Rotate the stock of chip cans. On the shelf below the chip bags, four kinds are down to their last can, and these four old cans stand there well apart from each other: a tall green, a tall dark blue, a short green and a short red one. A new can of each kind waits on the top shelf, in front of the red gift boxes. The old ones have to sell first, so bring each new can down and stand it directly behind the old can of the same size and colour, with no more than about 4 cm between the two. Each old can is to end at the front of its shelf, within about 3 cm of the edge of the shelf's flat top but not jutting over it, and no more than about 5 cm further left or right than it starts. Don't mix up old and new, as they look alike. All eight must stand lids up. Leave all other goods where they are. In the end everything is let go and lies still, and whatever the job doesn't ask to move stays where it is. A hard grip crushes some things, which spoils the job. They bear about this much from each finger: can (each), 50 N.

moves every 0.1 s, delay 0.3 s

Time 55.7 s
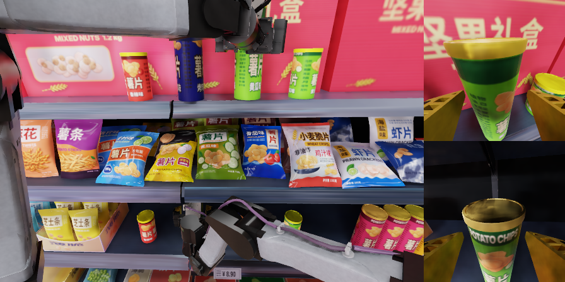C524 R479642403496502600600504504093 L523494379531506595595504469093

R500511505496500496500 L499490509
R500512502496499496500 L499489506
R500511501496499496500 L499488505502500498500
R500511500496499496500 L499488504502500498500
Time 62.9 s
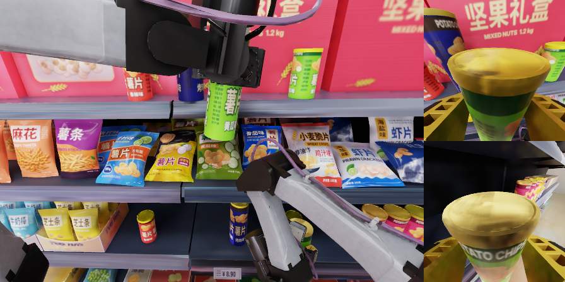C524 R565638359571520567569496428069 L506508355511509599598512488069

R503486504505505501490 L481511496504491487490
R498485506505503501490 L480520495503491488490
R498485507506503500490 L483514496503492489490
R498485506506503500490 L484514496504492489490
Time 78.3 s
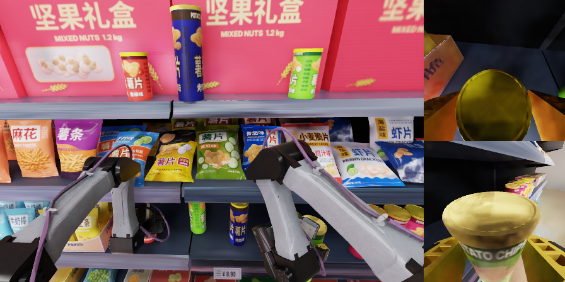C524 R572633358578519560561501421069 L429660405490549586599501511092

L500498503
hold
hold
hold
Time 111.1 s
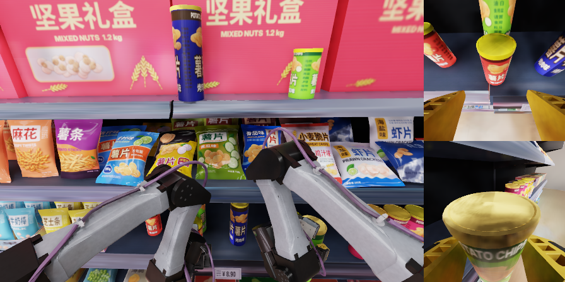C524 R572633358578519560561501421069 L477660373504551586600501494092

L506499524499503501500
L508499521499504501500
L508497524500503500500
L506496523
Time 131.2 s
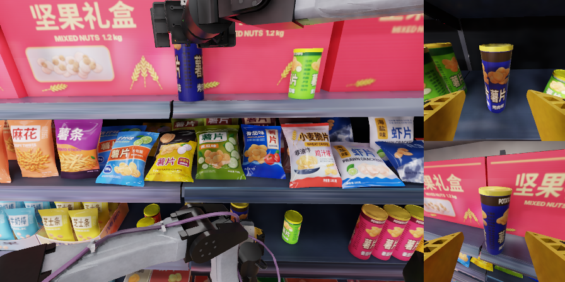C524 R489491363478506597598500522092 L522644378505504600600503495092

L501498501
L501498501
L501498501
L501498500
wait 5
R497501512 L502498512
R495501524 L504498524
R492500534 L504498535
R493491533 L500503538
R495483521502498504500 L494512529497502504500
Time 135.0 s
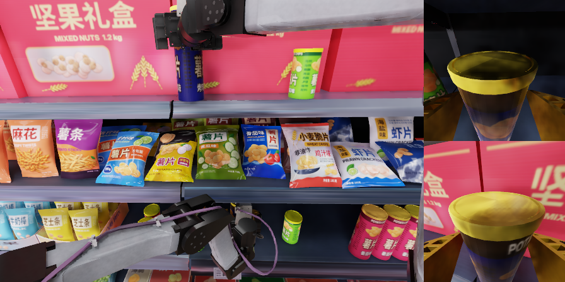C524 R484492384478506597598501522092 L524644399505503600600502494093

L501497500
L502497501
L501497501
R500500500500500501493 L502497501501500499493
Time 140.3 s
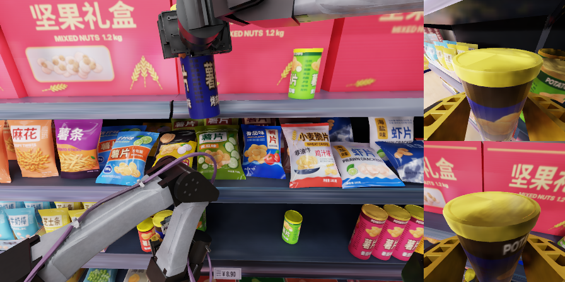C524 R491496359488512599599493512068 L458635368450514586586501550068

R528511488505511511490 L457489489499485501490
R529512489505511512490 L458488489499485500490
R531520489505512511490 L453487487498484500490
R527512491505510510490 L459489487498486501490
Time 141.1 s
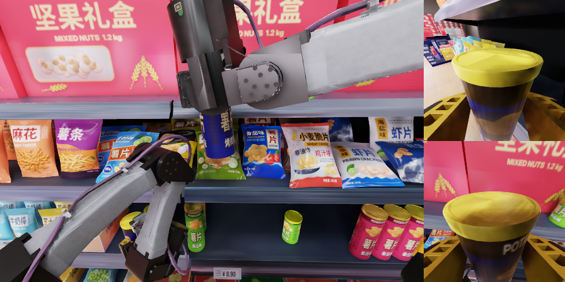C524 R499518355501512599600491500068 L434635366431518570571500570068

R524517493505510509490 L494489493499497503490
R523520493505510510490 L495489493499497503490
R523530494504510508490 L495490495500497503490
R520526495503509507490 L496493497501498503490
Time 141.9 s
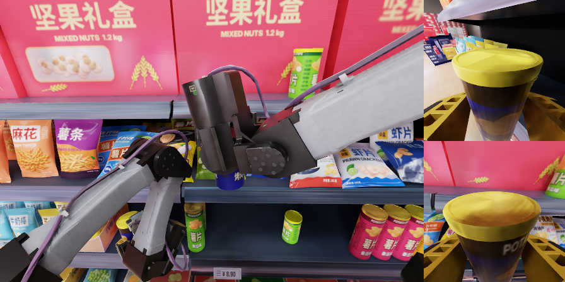C524 R506537353510512599599494491068 L433633365430519569570500571068

R519531496503509505490
R519530497504510506490
R520536496503510505490
R519531496503509504490
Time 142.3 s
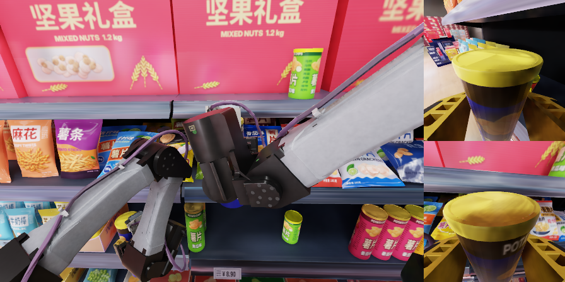C524 R508550353514513598599493487068 L432632364428517568569501573068

R520530496504509505490
R519530497504510505490
R519537497504510505490
R519529497504510504490
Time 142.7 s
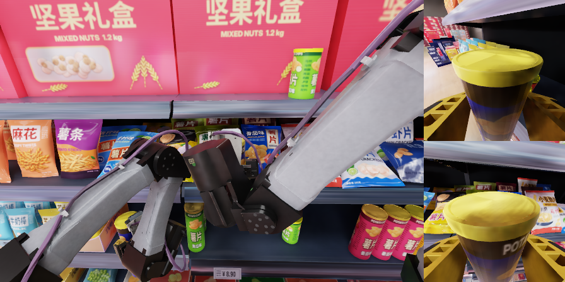C524 R510563352517514598599493484068 L432632364428517567569501573068

R519529497504509504490
R518528498505510505490
R518535498505510504490
R518528497504509503490
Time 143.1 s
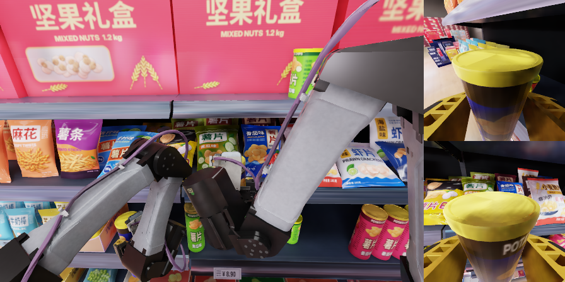C524 R510576352519515597598493482068 L432632364428517567569502573068

R517525499505509504490
R515524500506509506490
R514532501506509505490
R512524501506509504490
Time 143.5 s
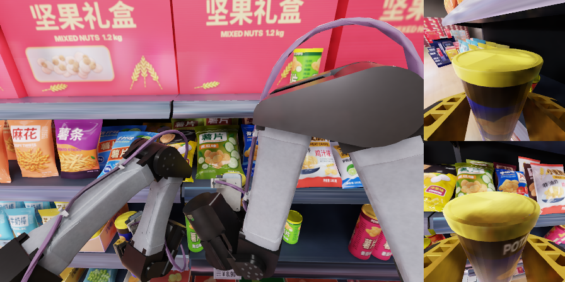C524 R512589352522516596598492480068 L432632364428517567569502573068

R510521502507509505490
R509520504507509506490
R511528504507509505490
R514523502506509503490
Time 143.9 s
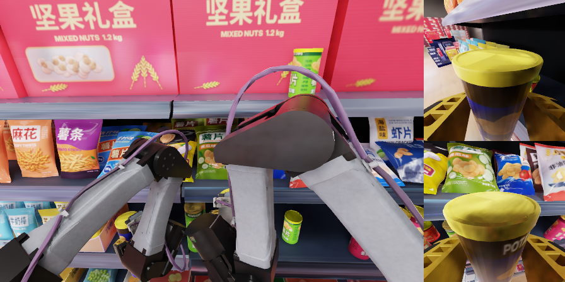C524 R513602353523517596597491478068 L432632364428517567569502573068

R514523504506509503490
R512522508506509504490
R512528511506510504490
R514523508505509502490
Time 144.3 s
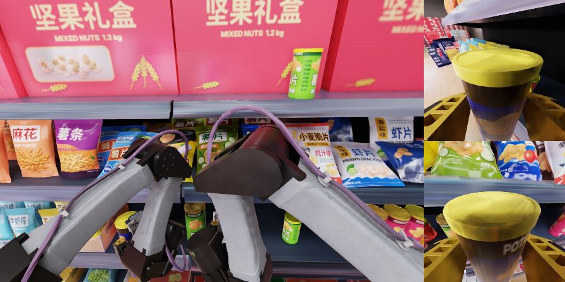C524 R513614354525516595597493476068 L432632364428517567569502573068

R514521512504508501490
R513520517504508500490
R511524523504508500490
R512522529503507499490
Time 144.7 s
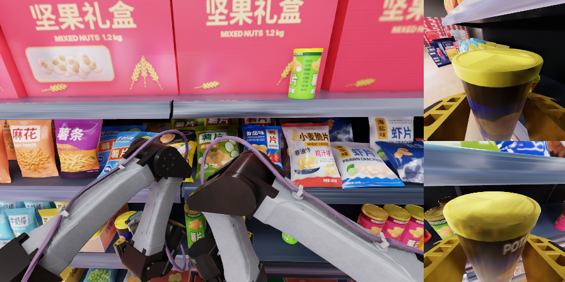C524 R513625358528515595596498472068 L432632364428517567569502573068

R511518532502505499490
R509513536502505499490
R507507528502503499490
R506505529502502498490
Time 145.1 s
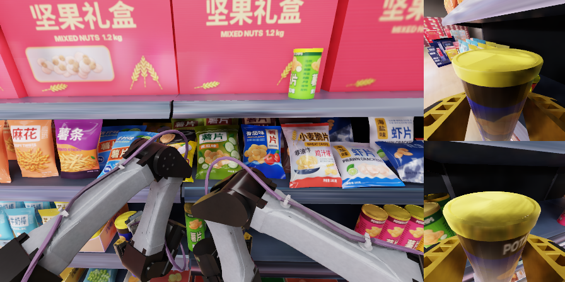C524 R515634367534513593594500465068 L432632364428517567569502573068

R508503531502501497490
R508503538502502497490
R509501531502502498490
R509499532502501497490
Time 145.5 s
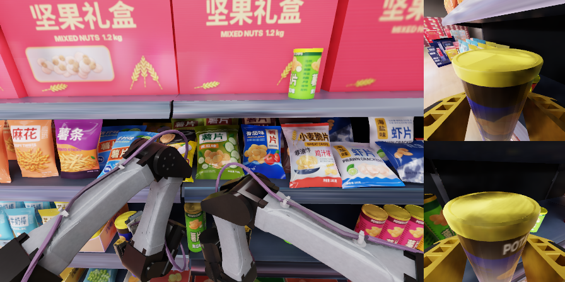C524 R516638378537511592593502462068 L432632364428517567569502573068

R508500533501499496490
R508501538501499496490
R507501531500499496490
R509502531499499496490
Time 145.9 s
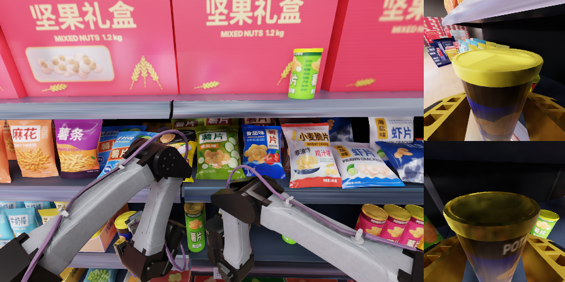C524 R519639390540508591591504460068 L432632364428517567569502573068

R508505528497498495490
R506507528497497495490
R506507525497497495490
R505507520497498495490
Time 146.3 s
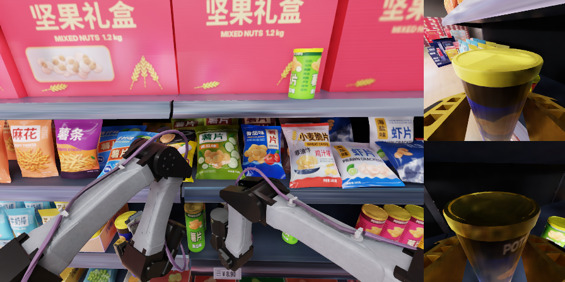C524 R521638401540505591591506459068 L432632364428517567569502573068

R504506514497498496490
R502507511497498496490
R502508508497499497490
R502508507498499497490
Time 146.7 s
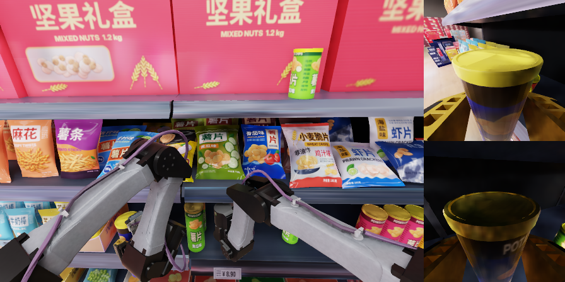C524 R523639409539504592592504461068 L432632364428517567569502573068

R503509504498500497490
R503510501
R502508500
R502507500
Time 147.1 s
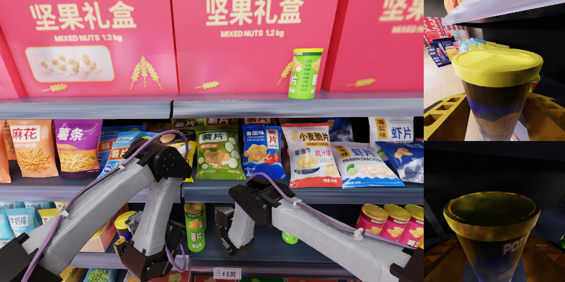C524 R523641412538505592593503462068 L432632364428517567569502573068

R502505500
R502503501
R502501500
R502500500
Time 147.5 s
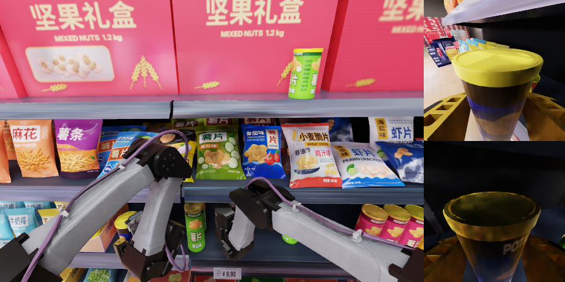C524 R524644412538506592593502462068 L432632364428517567569502573068

R502500500
R502500500
R502500500
R502500500
R502500500
R502500500
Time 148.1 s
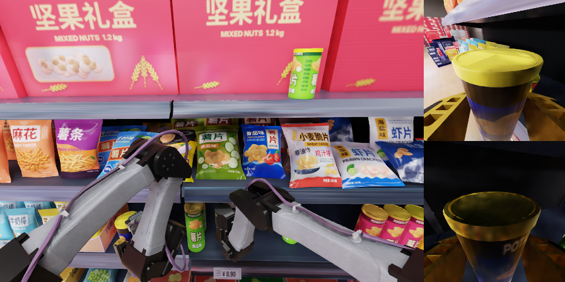C524 R523644412538506592593501462068 L432632364428517567569502573068

R502500500
hold
hold
hold
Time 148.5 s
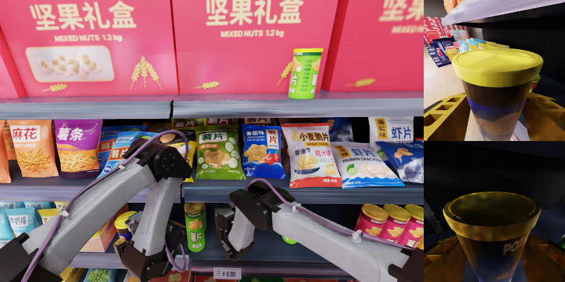C524 R523644412538506592593500462068 L432632364428517567569502573068

hold
hold
hold
R500502499500500501526
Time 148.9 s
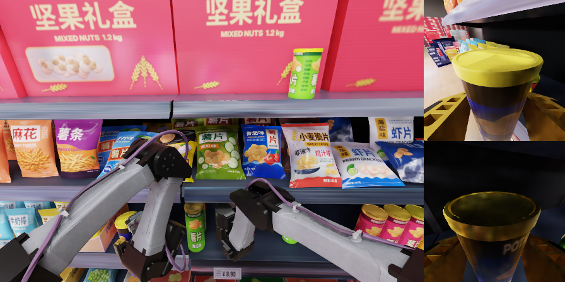C524 R524644412538506592593500462068 L432632364428517567569502573068

R500504499500500501526
R499504500500500501517
R500504499
R500505498
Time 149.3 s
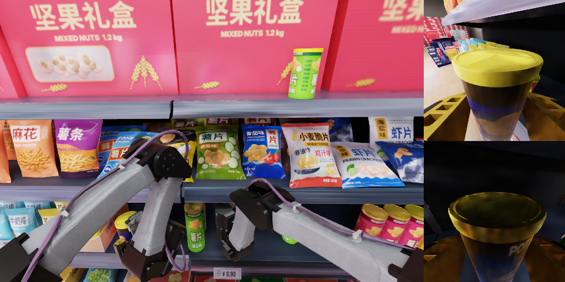C524 R524644413538506592592500462084 L432632364428517567569502573068

R501506498
R501506498
R501506498
R490503487499498500500
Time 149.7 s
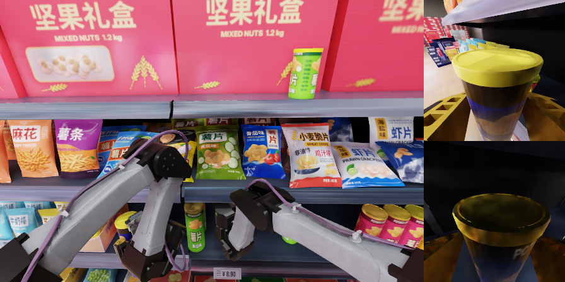C524 R524644413538505592592501462092 L432632364428517567569502573068

R480499477500497500500
R480498475500497500500
R475494466
R478487463503501502500
R486484469504504503500
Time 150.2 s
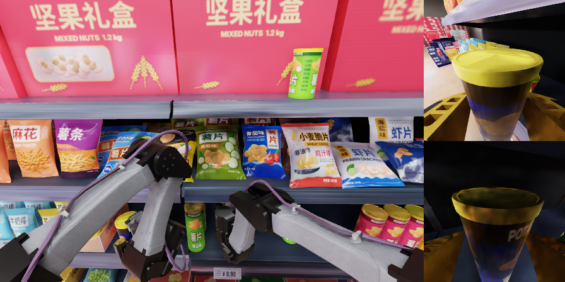C524 R523646410536506593593499464092 L432632364428517567569502573068

R501484479503504504500
R515486486501504505500
R527493486497502506500
R530495489496499507500
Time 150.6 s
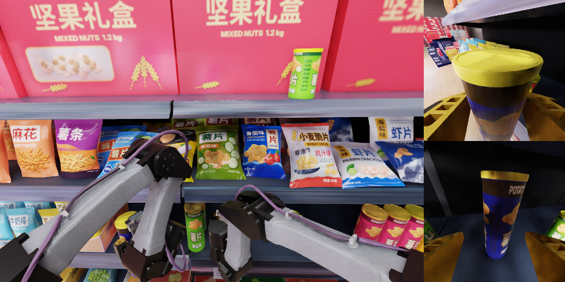C524 R517650398533508594594495468092 L432632364428517567569502573068

R522490496498498509500
R519489501497496510500
R519489503496495511500
R524490504494494511500
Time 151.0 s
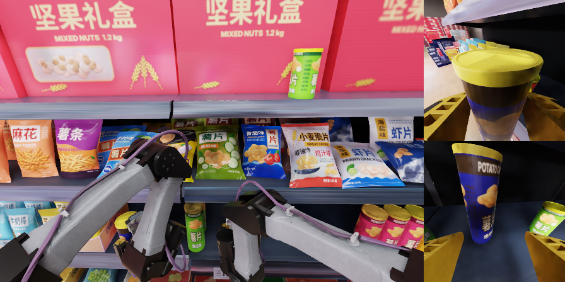C524 R527656389535516592594490467092 L432632364428517567569502573068

R518488507497495510500
R518489506496495510500
R519489506495495510500
R525489505493495510500
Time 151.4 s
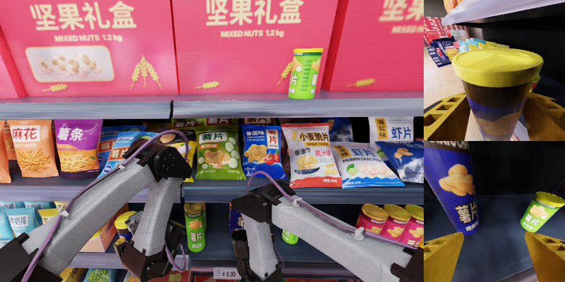C524 R539659386532528591595491469092 L432632364428517567569502573068

R519486509496496509500
R520488508495496509500
R520489505494495508500
R525490502492494508500
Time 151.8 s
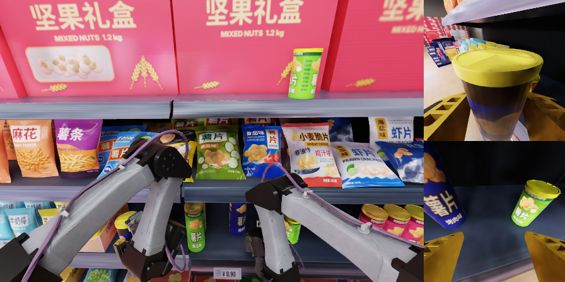C524 R550662383529540587596493472092 L432632364428517567569502573068

R521490503493495507500
R518491503494495506500
R512491503494494504500
R509491502494494503500
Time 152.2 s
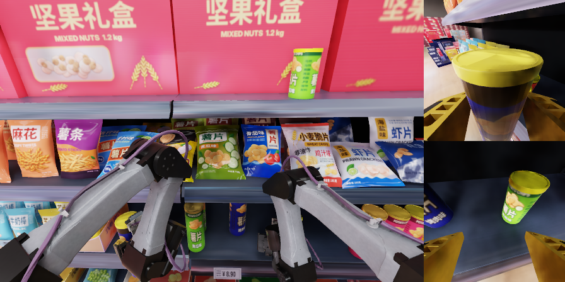C524 R561664382525549583596497472092 L432632364428517567569502573068

R509491502494494502500
R509491502495495501500
R506490503496496501500
R504489504497496501500
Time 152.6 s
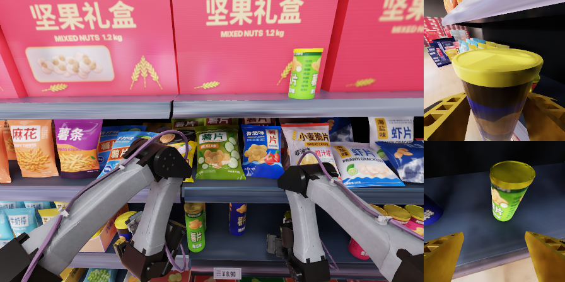C524 R568665380521556580597501474092 L432632364428517567569502573068

R503489505498496500500
R504488505498497500500
R503488505498497500500
R502488504498497500500
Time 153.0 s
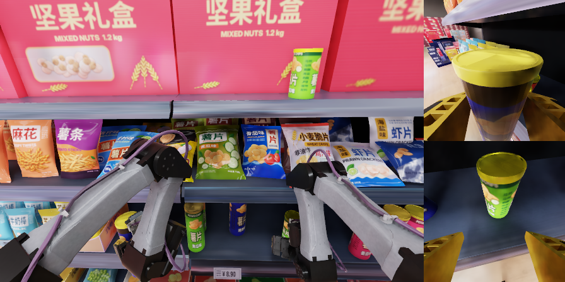C524 R571666378519559578597501475092 L432632364428517567569502573068

R502487505499497500500
R500486506
R499486506
R498486507
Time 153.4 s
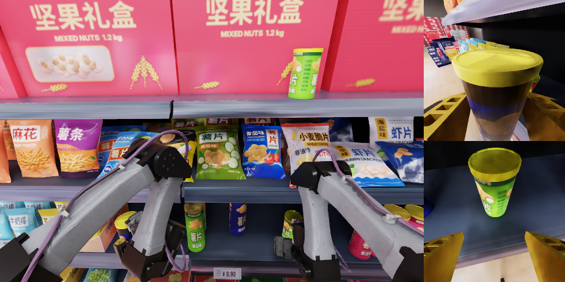C524 R573667378518561577597502476092 L432632364428517567569502573068

R498485507
R498485507
R498485507
R499487508
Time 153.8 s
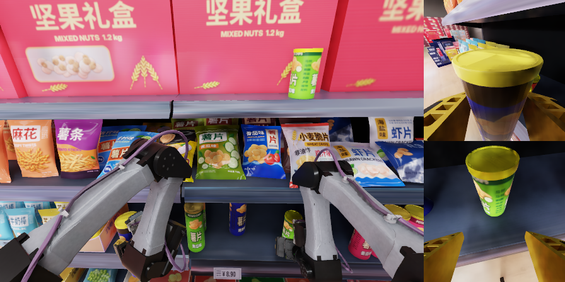C524 R574667377518562577597502476092 L432632364428517567569502573068

R499492506
R499498501
R500502497
R500502497
